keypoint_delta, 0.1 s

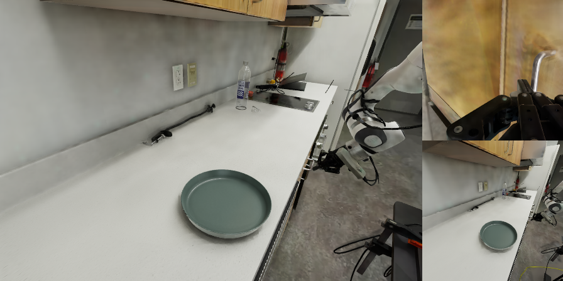R 511 559 800, -55 76 34, -65 -65 39, 0. Camera 633, 2 47 88, 100 -3 0

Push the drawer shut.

R488508517502502501502502502
